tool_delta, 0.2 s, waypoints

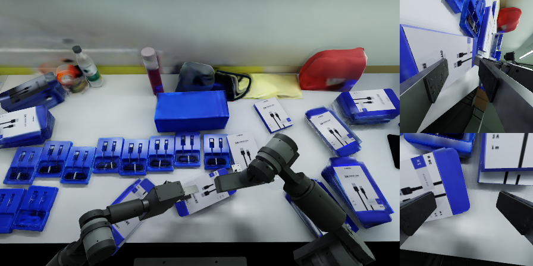R 123 751 194, -4 99 16, 98 1 19, 86. L -30 729 160, 76 55 34, 50 -84 22, 42. Camera 800, 0 89 47, 100 0 0

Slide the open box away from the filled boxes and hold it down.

R500500500 L499498502500500500498
